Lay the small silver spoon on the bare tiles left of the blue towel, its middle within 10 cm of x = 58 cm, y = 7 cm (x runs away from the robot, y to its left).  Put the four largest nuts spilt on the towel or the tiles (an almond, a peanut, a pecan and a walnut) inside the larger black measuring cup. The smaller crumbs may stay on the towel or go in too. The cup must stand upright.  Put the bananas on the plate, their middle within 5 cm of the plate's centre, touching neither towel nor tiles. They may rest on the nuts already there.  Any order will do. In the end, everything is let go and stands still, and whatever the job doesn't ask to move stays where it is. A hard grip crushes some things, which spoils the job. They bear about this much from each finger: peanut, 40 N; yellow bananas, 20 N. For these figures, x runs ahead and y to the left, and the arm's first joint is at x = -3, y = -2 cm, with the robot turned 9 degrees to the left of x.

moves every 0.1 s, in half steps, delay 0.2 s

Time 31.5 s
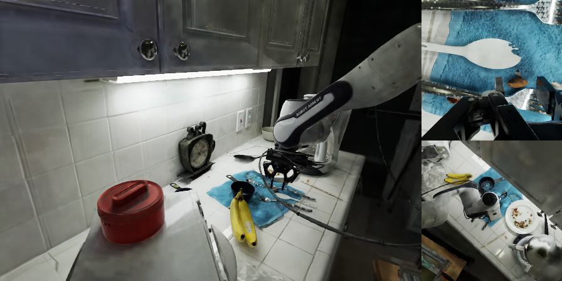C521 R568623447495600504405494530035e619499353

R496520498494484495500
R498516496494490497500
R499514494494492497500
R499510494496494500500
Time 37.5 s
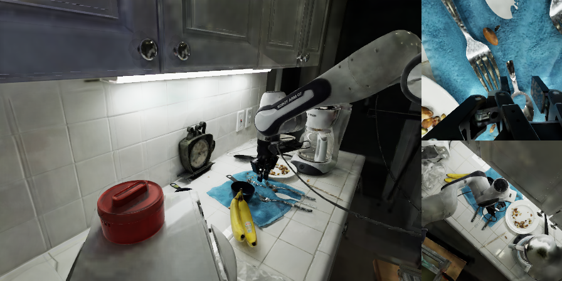C521 R554618454499600499419499441025e613505361

R488490519502468496500
R488490519502468496500
R486492519502468496500
R490488515502478498500
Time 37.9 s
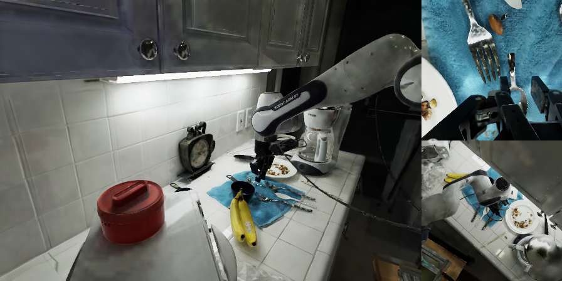C521 R552620456499600499430499429025e612507363

R495486514504486498500
R499482512504494498500
R501480510
R501478508
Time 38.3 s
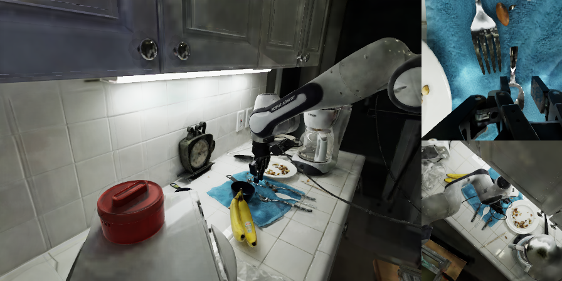C521 R551621456499600499436499423025e611509365

R501478508
R501480506
R502484502
R502490496
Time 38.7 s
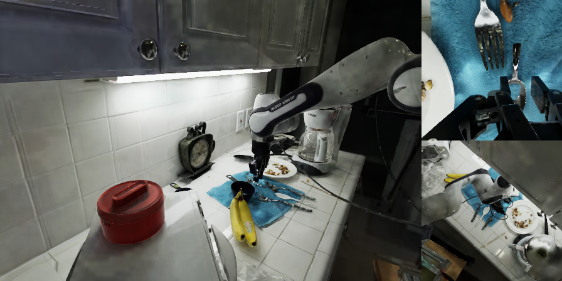C521 R551619458500600500437500422025e611509365

R505494494
R505496494
R503498494
R503498494
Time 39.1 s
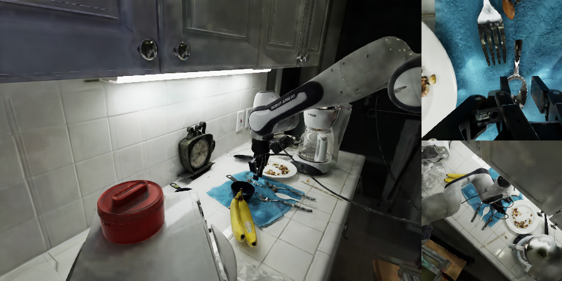C521 R551618458500600501437500422025e611509364

R503500494
R502502496
R502502496
R502502496
hold
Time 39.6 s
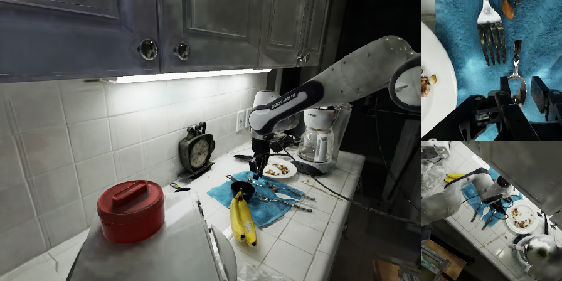C521 R551618458500600500437500422025e612508364

hold
hold
hold
hold
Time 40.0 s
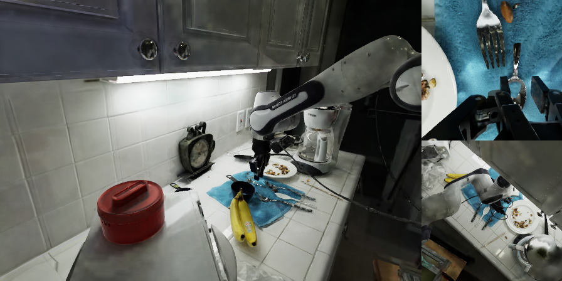C521 R551618457500600500437500423025e612508364

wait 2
R498504502493500491500
R498506502486500482500
R496506504477500472500
R486510515473502465500
R480516522472502463500
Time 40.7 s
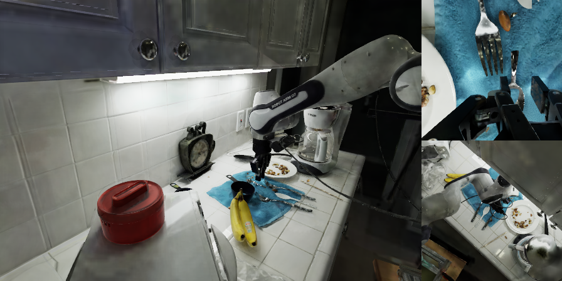C521 R553617455506600494437500423025e610511366

R477524528472502463500
R481536528479500474500
R485544529487500485500
R491540525495500491500
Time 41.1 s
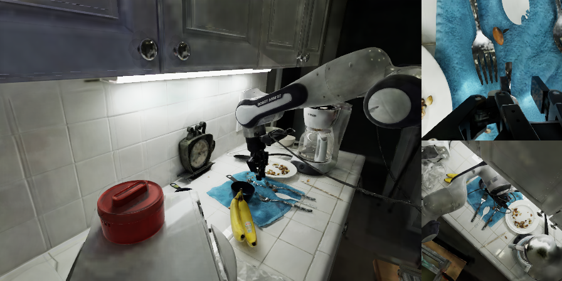C521 R553617454523595480436500423025e604520372

R496530518
R497522510
R497518506
R497520506
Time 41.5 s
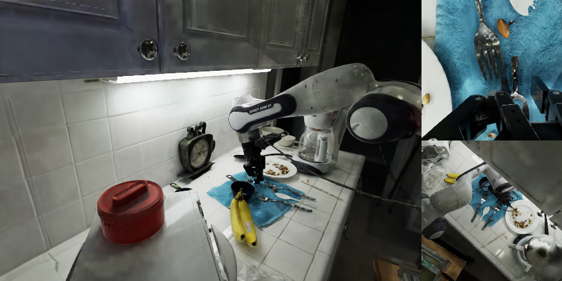C521 R553622456526594479435501424025e601527375

R500524504
R500526504
R500528504
R500528504
R500528504
R500526504
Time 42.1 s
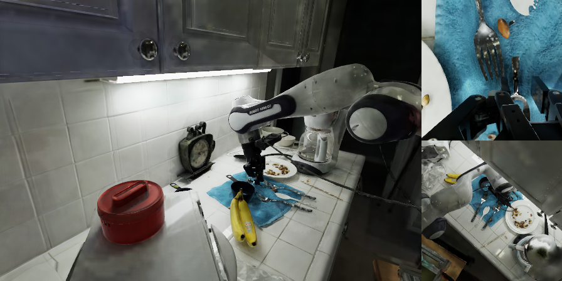C521 R553623456526594479435501424025e601527376

R500524504
R500524504
R498522504
R498522504498498502475
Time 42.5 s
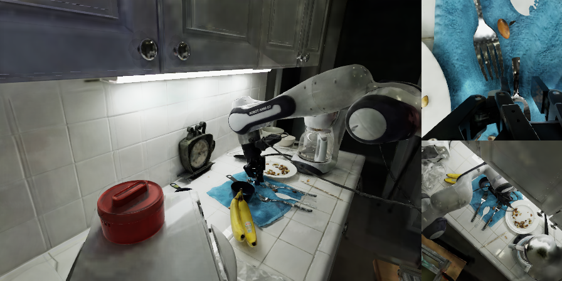C521 R553623456527594479435501424025e601528376

R497516506498498502475
R495506508500498502478
R493500507500498504484
R493500507500498504484
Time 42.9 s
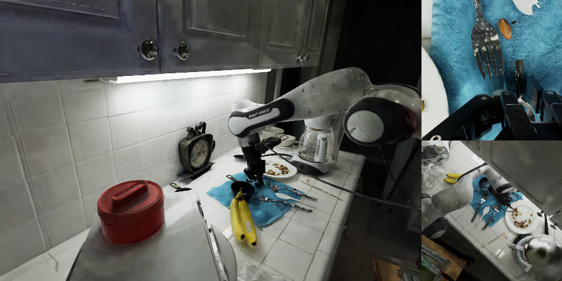C521 R553626455527594478435501424016e600529376

R493500507500498504484
R493500507
R493500507
R493500507
R493500507
R493500507
R493500507
R493500507
R493500507
R493500507
R493500507
R493500507
R493500507
R493500507
R493500507
R493500507
R493500507
R493500507
R487496507
R479490504
R473476505
R469462505
R468446503
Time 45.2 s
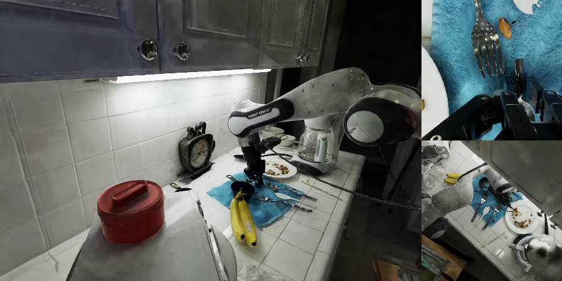C521 R553626456527594478436501423016e600529376

R472436499
R476440496
R480448496
R484464494
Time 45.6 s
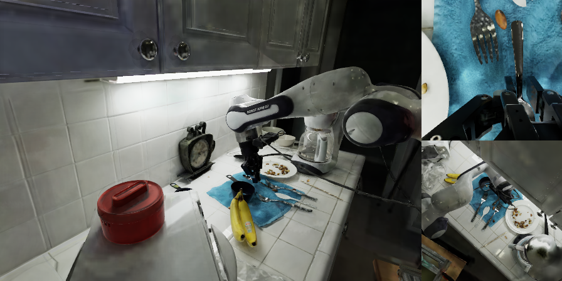C521 R549620457526594480436501423016e600530376

R489478493
R491486491
R493488491
R493486491
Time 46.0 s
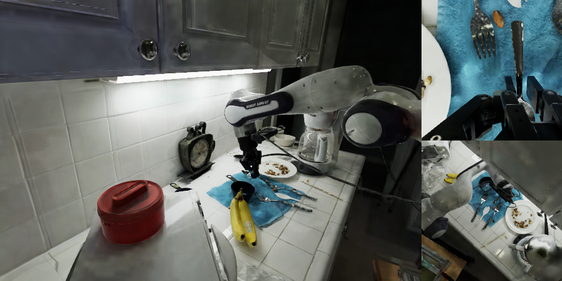C521 R548617457526594480437501423016e600530377

R493484489
R493486491
R494490495
R496496498
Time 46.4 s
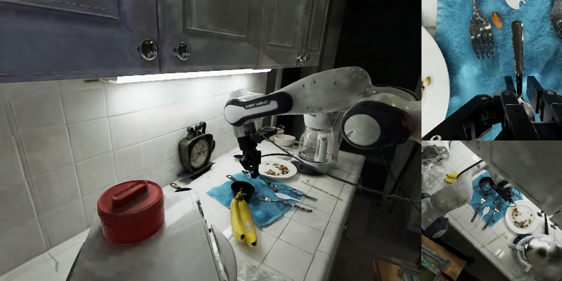C521 R548616457527594479437501423016e599531377

hold
R498504498
R498504498
hold
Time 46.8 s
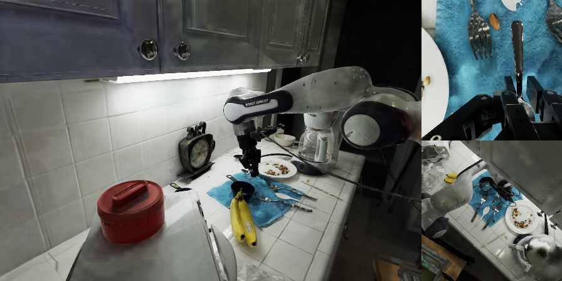C521 R548615457526594478436500423016e599531377

hold
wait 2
R487488493502508500490
R471476485502516500490
R451468471500528500490
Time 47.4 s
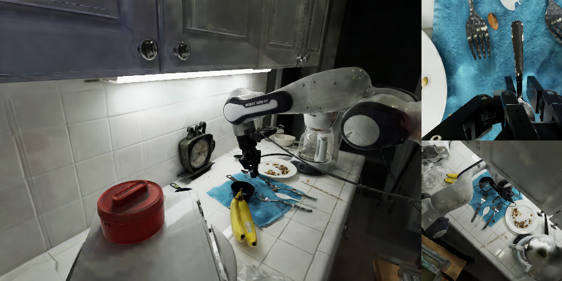C521 R547615456526594478435500424016e599532377

R434462459500536498490
R443472466500530498490
R438484462502532498490
R434494457502534496490
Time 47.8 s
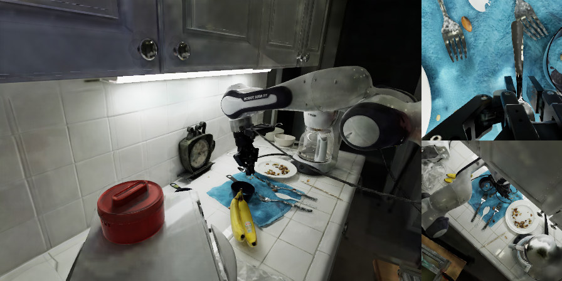C521 R539610451521594473424498435016e598532377

R444500460500530496490
R440502456500532496490
R434504453500536498490
R442504458500532498490
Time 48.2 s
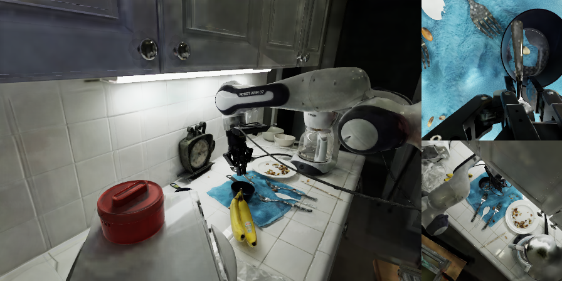C521 R530608445517594471414499448016e596534376

R438502456502534498490
R432504453502536498490
R440504462504532498490
R438508456504536498490
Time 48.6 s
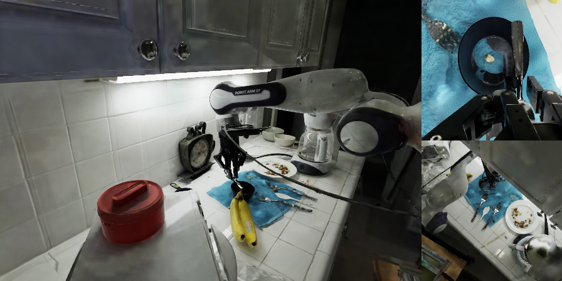C521 R521608437512593466407499465016e594534374

R437510447504538498490
R450512453504534500490
R458516441502526500490
R465514428502520500490
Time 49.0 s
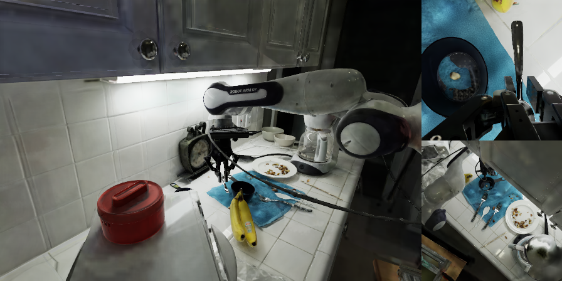C521 R510609430507594466402500481016e592534371

R471510425502518500490
R479510413502514500490
R485512406502512500490
R492514405500512500490
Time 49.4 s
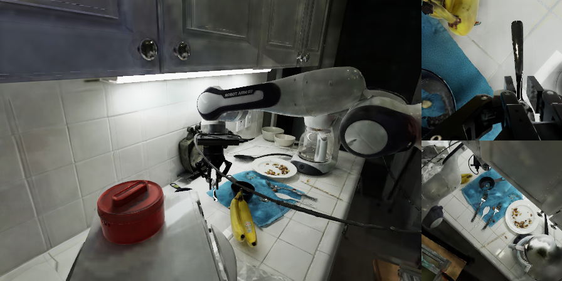C521 R503611421503594465400500490016e590530367

R496516401500510500490
R500518400500510500490
R506514420502508500490
R513524433502508500490
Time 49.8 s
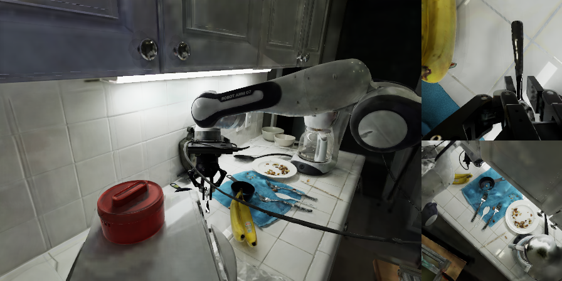C521 R498614408502593464400500495016e590525361

R516530445502506500490
R518530458502506500490
R521534468
R521532476
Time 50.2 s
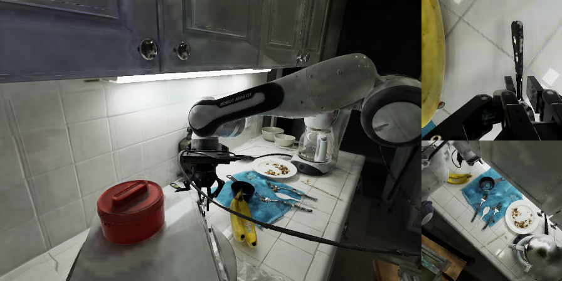C521 R497618399502593464400501497016e590522357

R520528482
R520522484
R518518486
R517516488
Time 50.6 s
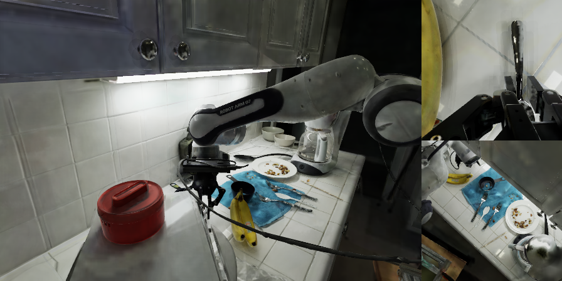C521 R498623397502593464400502498016e590521356

R515514489
R515514489
R513516491
R513512491
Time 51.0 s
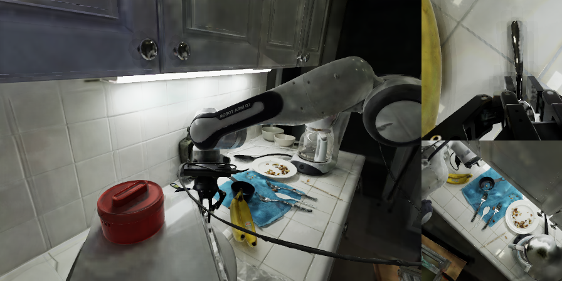C521 R498625397502593464400502499016e590521356

R511510491
R511506493
R511504493
R511504493
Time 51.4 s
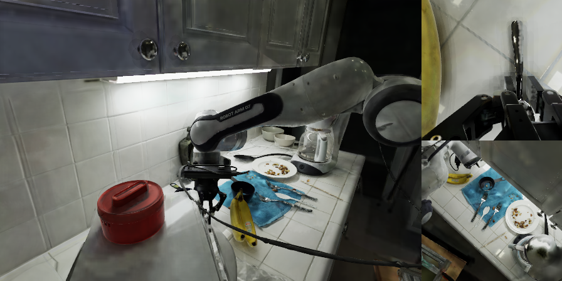C521 R499626396502593464400502499016e590521356

R511504493
R513504493504498502514
R515502493502498502509
R515500495500498500509
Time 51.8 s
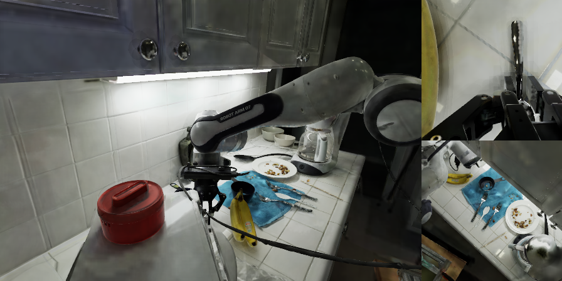C521 R498626396501594465400501499016e591520356

R512500499
R506502503
R502502504
R498504502
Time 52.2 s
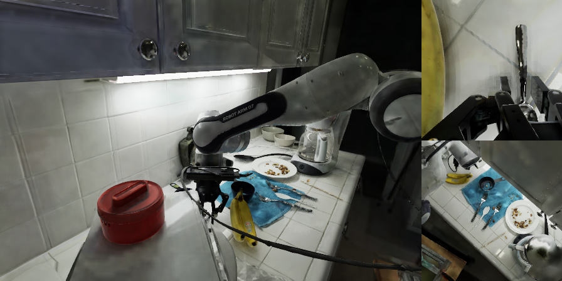C521 R500626395501594465400500499025e592519355

R496502502
R496502502
R496502502
R496502502
R496502502
R496502502
R498502502
R498502502
R498502502
R496502502
R496502502
R496502502
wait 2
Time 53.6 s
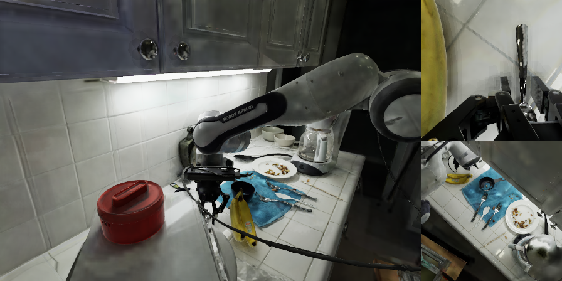C521 R500626396501594465400500499025e592519355

hold
hold
hold
hold
